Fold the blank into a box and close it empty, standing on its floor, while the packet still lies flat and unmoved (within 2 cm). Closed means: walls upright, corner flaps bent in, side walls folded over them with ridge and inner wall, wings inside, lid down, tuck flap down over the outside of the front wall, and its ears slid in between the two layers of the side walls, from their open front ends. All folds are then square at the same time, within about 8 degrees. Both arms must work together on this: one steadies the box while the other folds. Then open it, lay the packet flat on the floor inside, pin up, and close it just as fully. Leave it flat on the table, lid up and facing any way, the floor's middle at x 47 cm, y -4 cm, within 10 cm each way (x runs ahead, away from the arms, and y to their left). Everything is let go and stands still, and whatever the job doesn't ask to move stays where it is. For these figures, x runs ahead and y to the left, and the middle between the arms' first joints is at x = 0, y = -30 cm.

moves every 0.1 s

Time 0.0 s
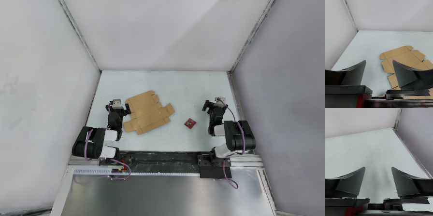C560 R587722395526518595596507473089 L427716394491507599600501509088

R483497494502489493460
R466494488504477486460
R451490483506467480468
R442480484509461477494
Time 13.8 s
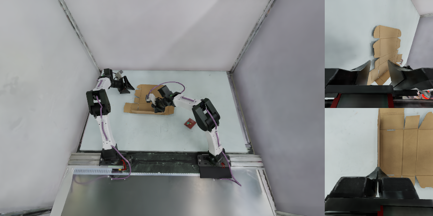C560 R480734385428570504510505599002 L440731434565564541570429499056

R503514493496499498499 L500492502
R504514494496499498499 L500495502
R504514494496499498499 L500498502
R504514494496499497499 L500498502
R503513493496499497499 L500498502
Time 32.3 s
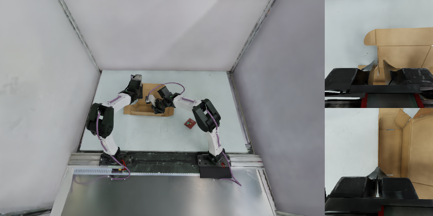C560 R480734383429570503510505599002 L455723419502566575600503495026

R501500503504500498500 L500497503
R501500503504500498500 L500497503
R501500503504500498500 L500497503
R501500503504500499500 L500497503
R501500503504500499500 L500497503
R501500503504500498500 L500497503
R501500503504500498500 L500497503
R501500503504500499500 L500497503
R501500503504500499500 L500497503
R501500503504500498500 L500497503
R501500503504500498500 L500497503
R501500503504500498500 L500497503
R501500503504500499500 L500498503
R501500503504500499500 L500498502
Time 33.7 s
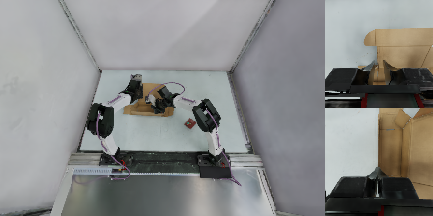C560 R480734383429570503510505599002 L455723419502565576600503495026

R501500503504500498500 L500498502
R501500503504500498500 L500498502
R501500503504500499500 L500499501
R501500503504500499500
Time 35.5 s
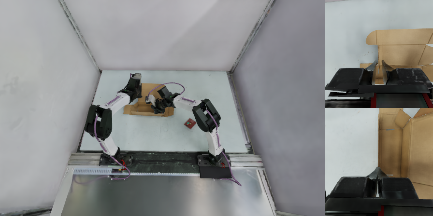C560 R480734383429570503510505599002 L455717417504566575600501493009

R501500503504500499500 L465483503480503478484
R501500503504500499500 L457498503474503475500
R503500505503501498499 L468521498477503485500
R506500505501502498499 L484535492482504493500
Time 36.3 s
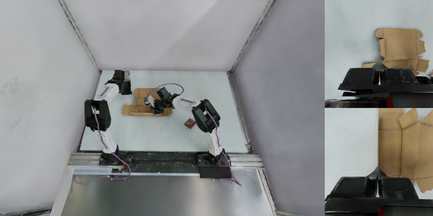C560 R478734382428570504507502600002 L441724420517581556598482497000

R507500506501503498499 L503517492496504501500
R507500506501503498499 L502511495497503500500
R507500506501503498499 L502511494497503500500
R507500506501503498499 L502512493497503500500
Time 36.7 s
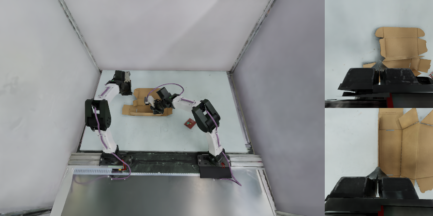C560 R478734382428570504507502600002 L441724420517581556598482496000

R507500506501503498499 L502511493497502500500
R507500506501503498499 L502510494497502500500
R507500506501503498499 L503506497
R507500506501503498499 L503502498
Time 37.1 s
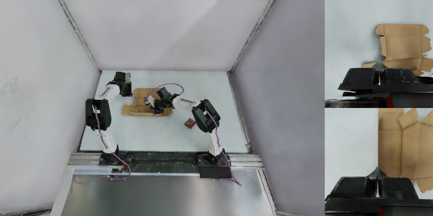C560 R478734382428570504507502600002 L441727418517582554598483495000

R507500506501503498499 L502500498
R507500506501503498499 L501499499
R507500506501503498499
R507500506501503498499
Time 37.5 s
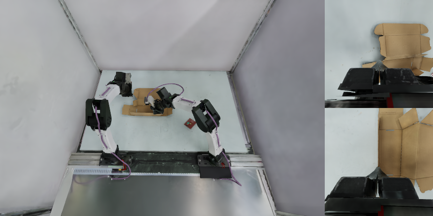C560 R478734382428570504507502600002 L442727418518582554598483494000

R507500506501503498499
R507500506501503498499 L499499510493499490540
R507500506501503498499 L499499520487498480540
R507500506501503498499 L498498531481496472537
R507500506501503498499 L495497532478494467506
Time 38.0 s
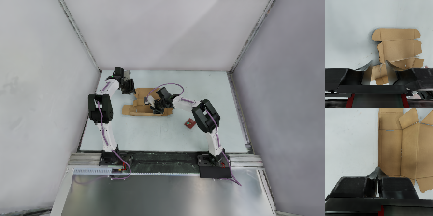C560 R478734382428570504507502600002 L442728427531583546594467497042

R507500506501503498499 L498494525475495465500
R507500506501503498499 L504492519474496463500
R507500506501503498499 L513499503479498472500
R507500506501503498499 L520508486483498481500
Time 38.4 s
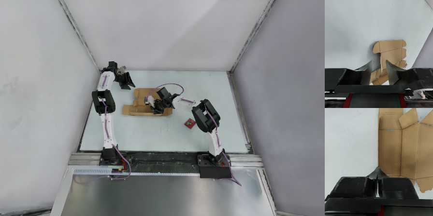C560 R478734382428570504507502600002 L441731438552579534582443508044

R507500506501503498499 L524512473487499488500
R507500506501503498499 L525511480493498493500
R507500506501503498499 L519496493500499495500
R507500506501503498499 L513479504506499497500
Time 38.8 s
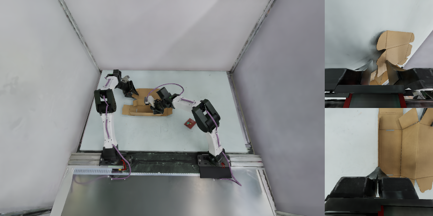C560 R478734382428570504507502600002 L447743429556580522578440518044

R507500506501503498499 L505468512509498498500
R507500506501503498499 L502469509507498498500
R507500506501503498499 L502472506505498498500
R507500506501503498499 L502475503504498498500
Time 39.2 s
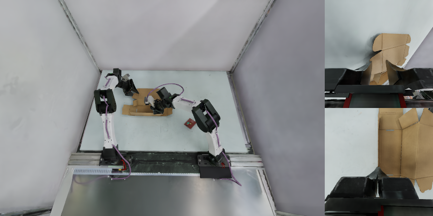C560 R478734382428570504507501600002 L447740431556579525578439516044

R507500506501503498499 L502477503504499498500
R507500506501503498499 L502483502503499498500
R507500506501503498499 L501492501
R507500506501503498499 L500502500
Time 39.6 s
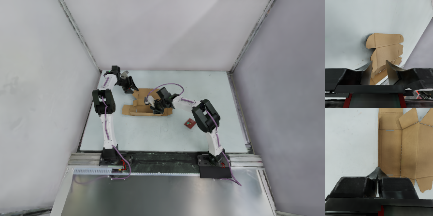C560 R478734382428570504507501600002 L448733432557576529577437514044

R507500506501503498499 L499507499
R507500506501503498499 L499507499
R507500506501503498499 L499507499
R507500506501503498499 L499507499
R507500506501503498499 L499507499
R507500506501503498499 L499507499
R507500506501503498499 L499507499
R507500506501503498499 L499506499
R507500506501503498499 L499506499
R507500506501503498499 L499506500
R507500506501503498499 L499505500
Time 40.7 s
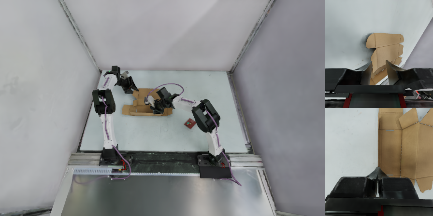C560 R478734382428570504507501600002 L448734432557577529576437514044

R507500506501503498499 L499504500
R507500506501503498499 L499502500
R507500505501503498499
R507500506501502498499
R507500506501503498499
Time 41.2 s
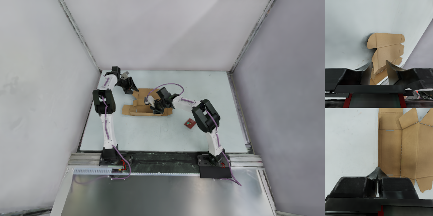C560 R478734382428570504507501600002 L448735431558577528576437515044

R507500506501503498499 L500499501500500500460
R507500506501503498499 L500499501500500500460
R507500506501503498499 L500499501500500500470
R507500506501502498499
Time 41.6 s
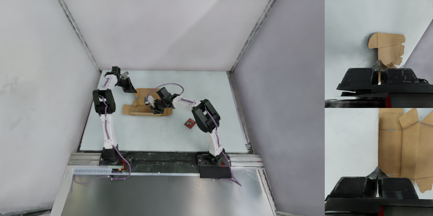C560 R479734382429570504507502600002 L448735431557577528577437515002

R507500506501502498499
R507500505
R507500505501502498499
R507500506501502498499
R507500505501502498500
R507500506501502498499
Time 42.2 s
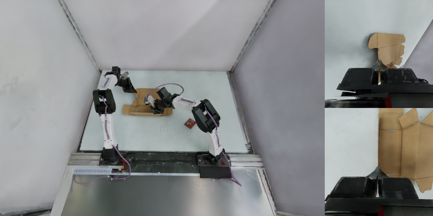C560 R479734382429570504507502600002 L448735432557577528577438515002

R507500505501502498499
R507500506501502498499 L500498500
R507500506501502498499
R507500505501502498499
R507500506501502498499
R507500505501502498499
R507500505501502498499
R507500505501502498499
R507500505501502498499
R507500506501502498499
R507500505501502498499
R507500505501502498499
R507500505501502498499
R507500506501502498499
R507500506501502498500
R507500505501502498499 L502492497508502507499
R507500506501502498499 L504485493515503514499
R507500505501502498499 L505480489521503521499
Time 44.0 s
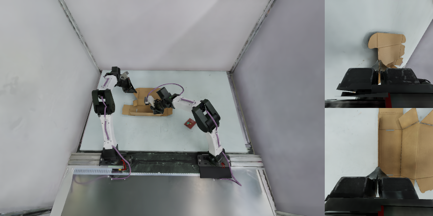C560 R479734382429570504507502600002 L448734431556577531577438513002

R507500506501502498499 L506477487524503526499
R507500506501503498499 L507479488525502528500
R507500506501503498499 L508482490526501528499
R507500506501503498499 L507484490526499528499
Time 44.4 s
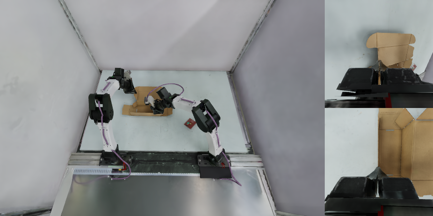C560 R479734382429570504507502600002 L449727425536579549592460498002

R507500506501503498499 L507484490527497527499
R507500506501503498499 L507486489527495527499
R507500506501503498499 L507487488527494526500
R507500506501503498499 L507488488527492526500
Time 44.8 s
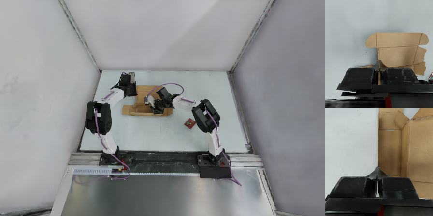C560 R479734382429570504507502600002 L451723419515572568599485494001

R507500506501503498499 L507490488527491525500
R507500506501503498499 L504492494521493518500
R507500506501503498499 L502495499513495511500
R507500506501503498499 L501498501507497506500
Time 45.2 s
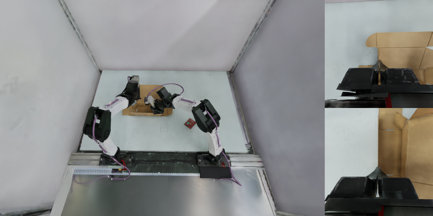C560 R479734382429570504507502600002 L452720416501561579600502498001

R507500506501503498500 L500499502505498504500
R507500506501503498500 L500499502504499503500
R507500506501502498500 L500499502504499503500
R506500506501502498500 L500500501503499502500
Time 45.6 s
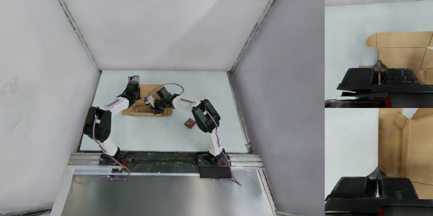C560 R479734382429570504507502600002 L452720417499559581600504498001

R506500506501502498499 L500500500502499502500
R507500506501503498499
R507499506501503498500
R507500506501503498499
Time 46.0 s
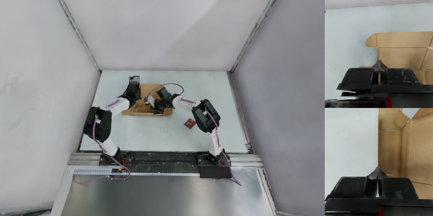C560 R479734382429570504507502600002 L453720417498557582600505499001

R507500506501502498500
R507500506501502498500
R507500506501503498500
R507500506501503498499 L500502499
R507500506501503498499
R507500506501502498500
R507500506501502498500
R507500506501503498499
R507500506501503498499
R507500506501503498500
R507500506501502498500
R507500506501502498499
R507500506501503498500
R506500506501503498499 L499501499499500500531
R507500506501503498500 L499501499499500500531
R507500506501502498500 L500501500500500500525
R507500506501502498500 L500498502
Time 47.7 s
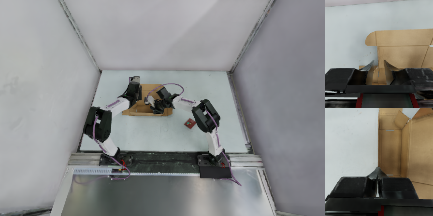C560 R479734382429570504507502600002 L453721416498559581600505498031

R507500506501502498499 L500497502
R507500506501503498499 L500497502
R507500506501503498500 L500498502
R507500506501503498500 L500497502
R507500506501502498500 L500497503
R507500506501502498500 L500497503
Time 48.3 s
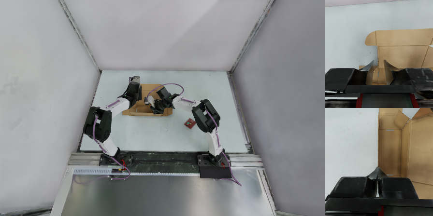C560 R479734382429570504507502600002 L453721416498558581600505498031

R507500506501503498500 L500497502
R507500506501503498500 L500498502
R507500506501503498499
R507500506501502498499
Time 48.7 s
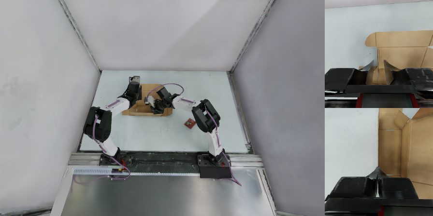C560 R479734382429570504507502600002 L453720417499557582600505498031

R507500506501502498499
R507500506501503498499 L499490495
R506499506501503498499 L499480491
R507500506501503498499 L499471486
R507500506501502498499 L498463483
R507500506501502498499 L479471499485501488500
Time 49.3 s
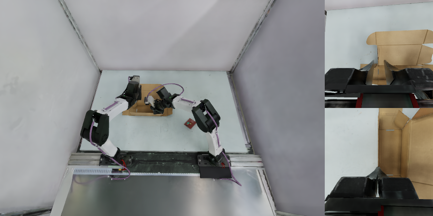C560 R479734382429570504507502600002 L453715413500558582600505497031

R507500506501502498499 L461483515469503476500
R507500506501503498499 L455503517466504475482
R507500506501503498499 L459533501465504479482
R507500506501503498499 L493567474468509488474
